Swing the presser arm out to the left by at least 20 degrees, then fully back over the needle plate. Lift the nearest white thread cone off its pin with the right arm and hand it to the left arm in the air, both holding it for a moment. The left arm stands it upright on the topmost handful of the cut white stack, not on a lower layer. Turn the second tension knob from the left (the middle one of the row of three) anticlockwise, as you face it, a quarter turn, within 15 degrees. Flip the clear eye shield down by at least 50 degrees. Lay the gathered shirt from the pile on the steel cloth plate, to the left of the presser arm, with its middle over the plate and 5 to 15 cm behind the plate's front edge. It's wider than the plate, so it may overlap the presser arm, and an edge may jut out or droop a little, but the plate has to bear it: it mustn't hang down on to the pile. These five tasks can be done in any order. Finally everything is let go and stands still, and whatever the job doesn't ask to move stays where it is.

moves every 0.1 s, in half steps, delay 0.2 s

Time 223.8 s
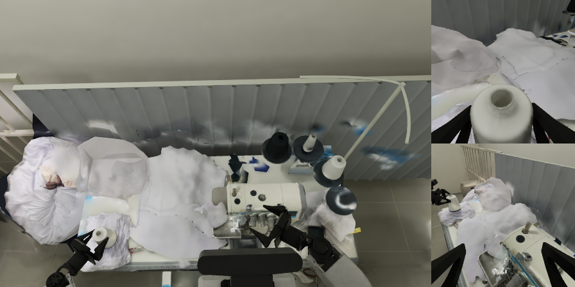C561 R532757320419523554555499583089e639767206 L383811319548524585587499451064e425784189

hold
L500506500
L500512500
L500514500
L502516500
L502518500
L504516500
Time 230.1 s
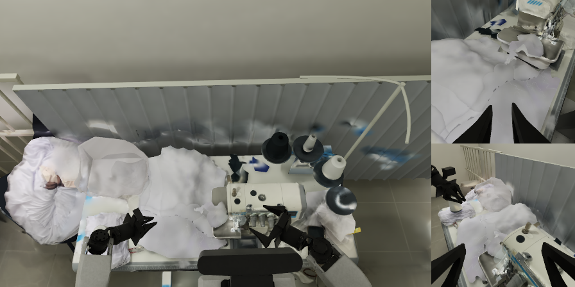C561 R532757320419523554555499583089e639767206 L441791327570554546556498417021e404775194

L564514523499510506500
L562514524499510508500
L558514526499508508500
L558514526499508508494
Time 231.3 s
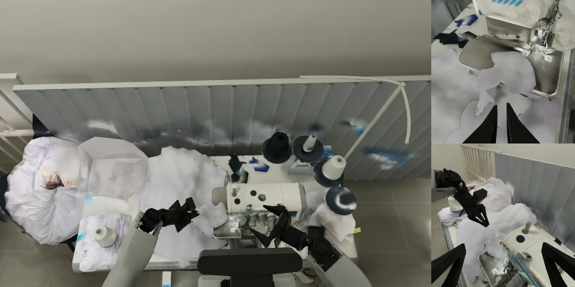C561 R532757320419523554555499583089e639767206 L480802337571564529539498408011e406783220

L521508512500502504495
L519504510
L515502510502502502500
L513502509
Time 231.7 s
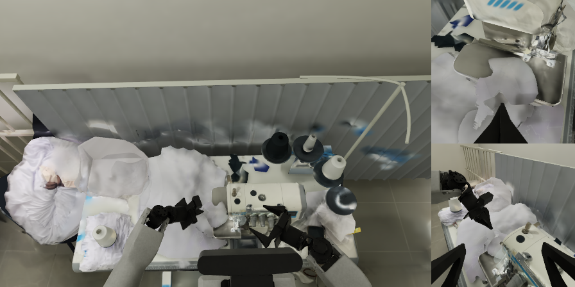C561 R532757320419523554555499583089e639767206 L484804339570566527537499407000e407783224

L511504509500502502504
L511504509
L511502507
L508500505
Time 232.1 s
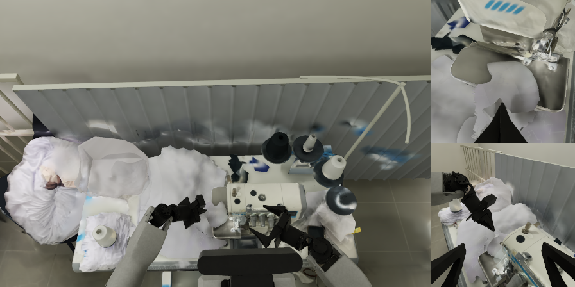C561 R532757320419523554555499583089e639767206 L487805340570567526536499407000e408784227

L502500504
hold
hold
hold
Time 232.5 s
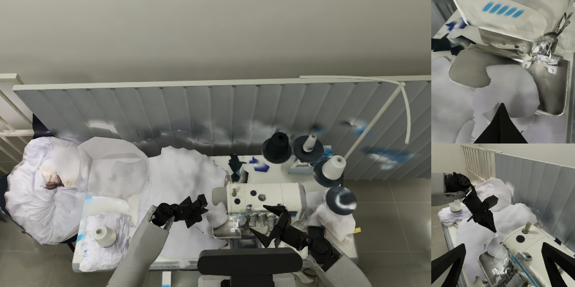C561 R532757320419523554555499583089e639767206 L489805340570567526536498407000e409785227

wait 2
L498506500
L496512500
L494516499
L496512500
L496512498
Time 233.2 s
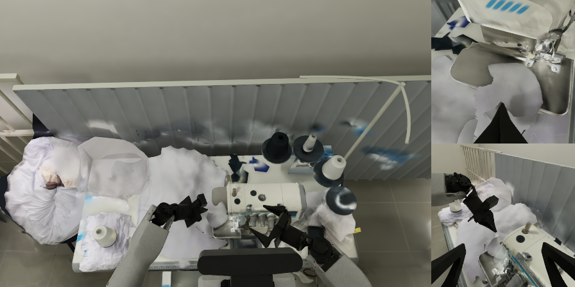C561 R532757320419523554555499583089e639767206 L488806341569567526536499407000e409785228

L496514498
L494516497
L494516495
L496516498
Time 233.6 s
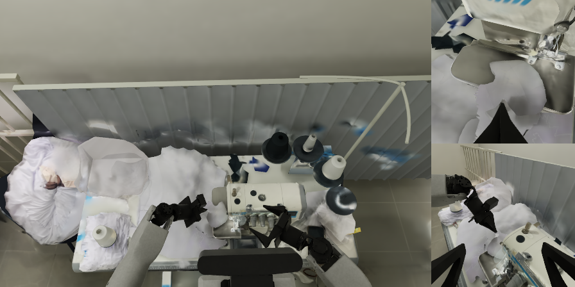C561 R532757320419523554555499583089e639767206 L487807342569567527536500407000e409785228

L496516498
L494516497
L494514495
L496516496
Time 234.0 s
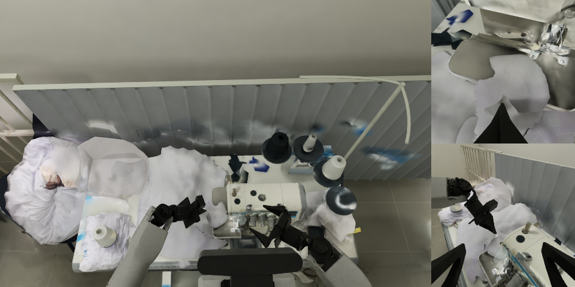C561 R532757320419523554555499583089e639767206 L486810341569567527536500407000e409785227

L496516498
L496516498
L496514498
L504512498
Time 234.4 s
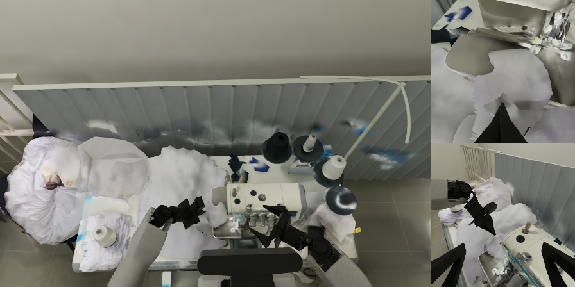C561 R532757320419523554555499583089e639767206 L485813341569567527536500407000e409785226

L510512501
L510508501
L514506499
L516502502
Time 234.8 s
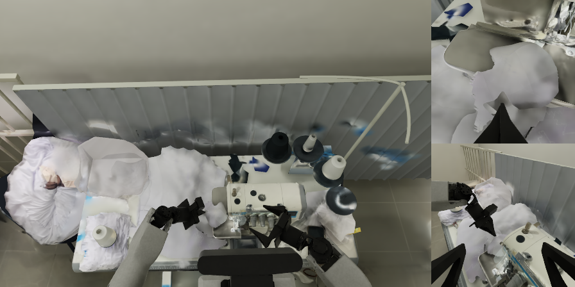C561 R532757320419523554555499583089e639767206 L485815341569567527537499407000e410785226

L516502502
L518500502
L518500504
L516500502
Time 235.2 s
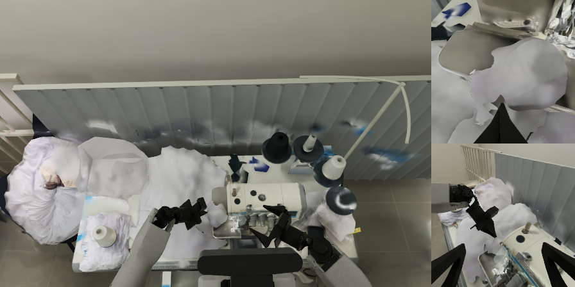C561 R532757320419523554555499583089e639767206 L487816342569567527537500407000e411786226

L518500502
L520502500
L518502500
L500500500500500500500
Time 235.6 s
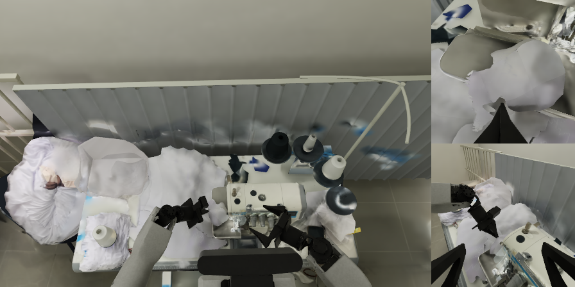C561 R532757320419523554555499583089e639767206 L489816343569567527537500407000e412786227

L500500500
hold
hold
L502502496
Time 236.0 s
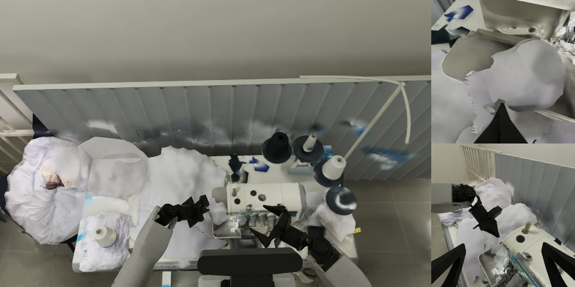C561 R532757320419523554555499583089e639767206 L489816344568568528537500407000e412787228

L502502496
L506496499
L508490499500502498500
L510488501
L512486501500504498500
L512486501
L514484501
L512484499
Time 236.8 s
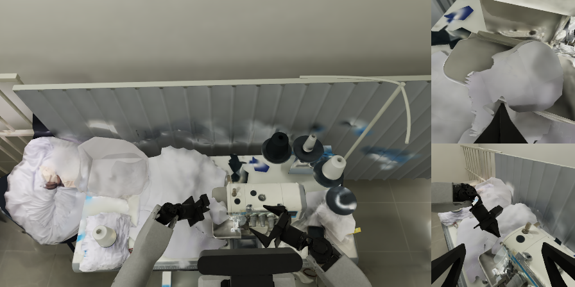C561 R532757320419523554555499583089e639767206 L490815345568568527537500407000e412787229

L510482499
L506484499
L504484498
L502484498
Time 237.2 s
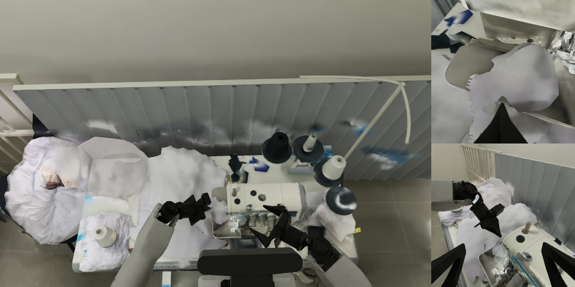C561 R532757320419523554555499583089e639767206 L491813345569568527536500407000e412787231

L500484500
L498482502
L498482502
L500482500
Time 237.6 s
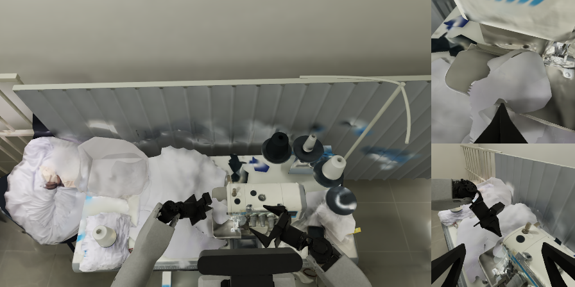C561 R532757320419523554555499583089e639767206 L492810344569567526535499406000e412787231

L498488502
L498492502
L496496504
L496496504
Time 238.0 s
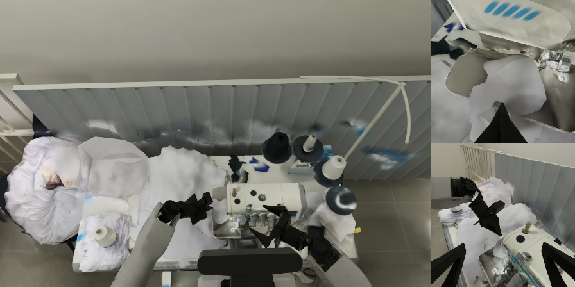C561 R532757320419523554555499583089e639767206 L493808344570567526535499406000e412787231

L496496504
L496496502
L498496502
hold
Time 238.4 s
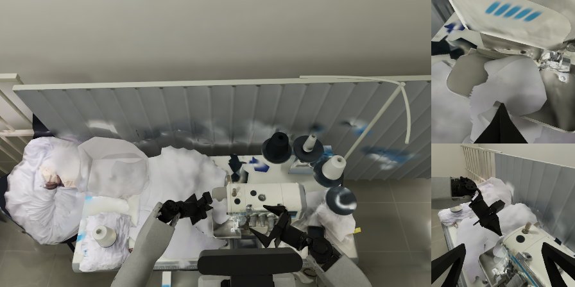C561 R532757320419523554555499583089e639767206 L493808344570567526535499406000e412787231

hold
hold
hold
hold
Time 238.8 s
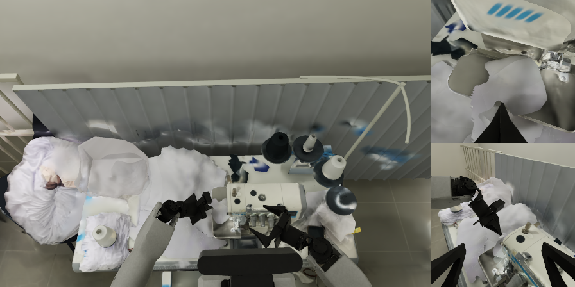C561 R532757320419523554555499583089e639767206 L493808344570567526535499406000e412787231

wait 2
L485482492
L471464487
L458450482
L454450477
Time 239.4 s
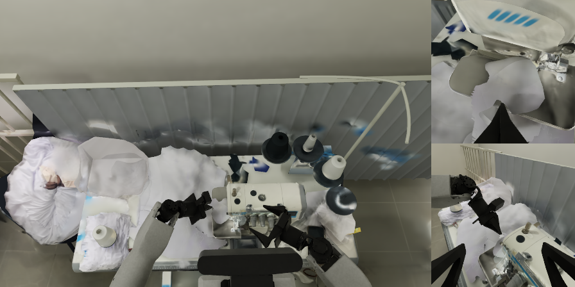C561 R532757320419523554555499583089e639767206 L491804344570566526535499406000e411786231

L459452472
L460452474
L462454476
L464458476
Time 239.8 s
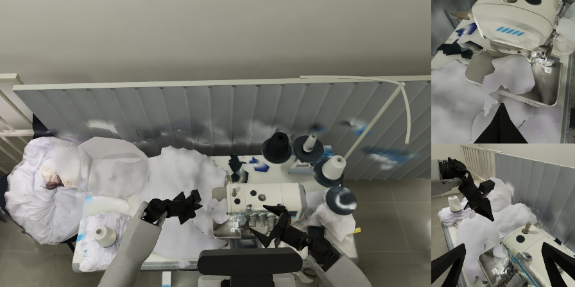C561 R532757320419523554555499583089e639767206 L482793341570566527536500407000e404782229

L480480484
L495498491
L502504496
L504506496
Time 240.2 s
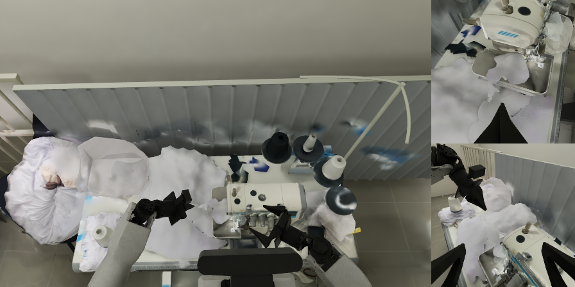C561 R532757320419523554555499583089e639767206 L476785338569567527536501407000e399778227

L502506498
L502506496
L502504498
hold
hold
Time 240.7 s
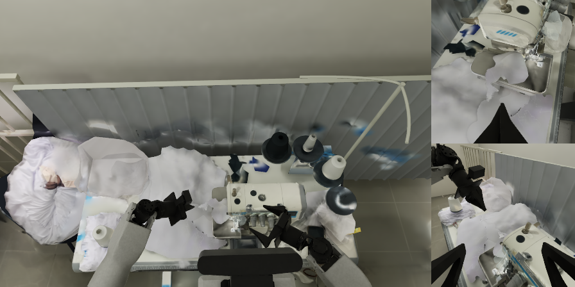C561 R532757320419523554555499583089e639767206 L476785337569567527535501406000e398778227

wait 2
L500498500500500500540
L500500500500500500540
L500500500500500500540
L500500500500500500540
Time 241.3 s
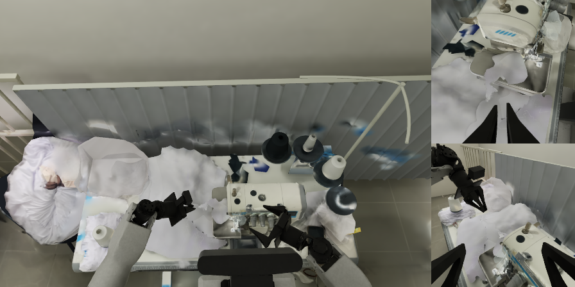C561 R532757320419523554555499583089e639767206 L476785337569567527535501406021e398778226

L500500500500500500540
L500500500500500500532
L500500500500500500516
L500500500500500500505
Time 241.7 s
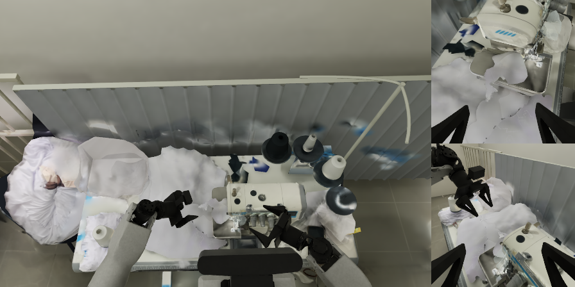C561 R532757320419523554555499583089e639767206 L476785337569567527535501406080e398778226

hold
hold
hold
hold
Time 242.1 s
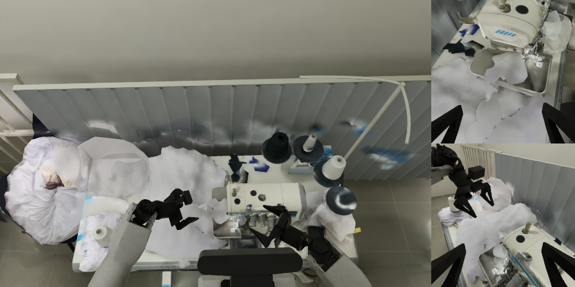C561 R532757320419523554555499583089e639767206 L476785337569567527535501406090e398778226

hold
hold
hold
hold
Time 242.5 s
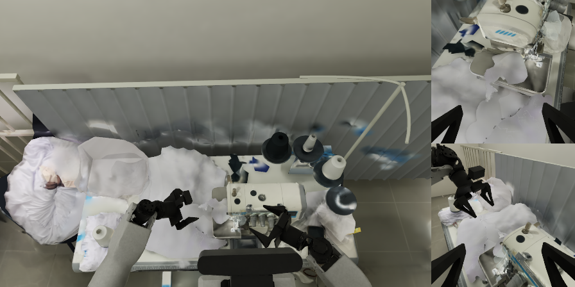C561 R532757320419523554555499583089e639767206 L476785337569567527535501406090e398778226

hold
hold
hold
hold
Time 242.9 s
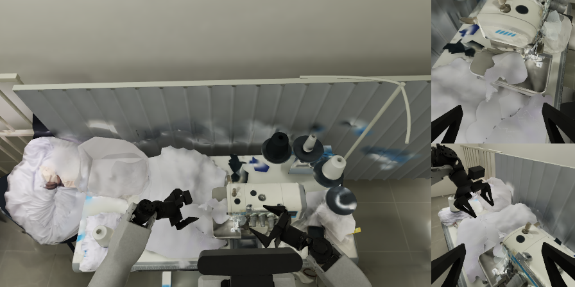C561 R532757320419523554555499583089e639767206 L476785337569567527535501406090e398778226

hold
hold
hold
hold
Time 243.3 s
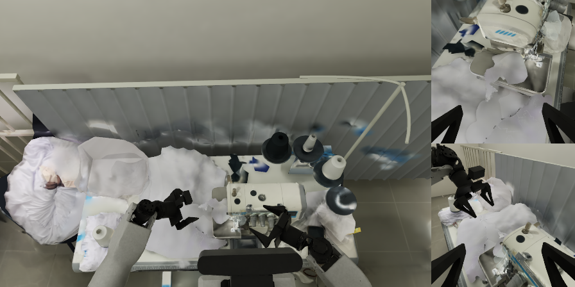C561 R532757320419523554555499583089e639767206 L476785337569567527535501406090e398778226

done
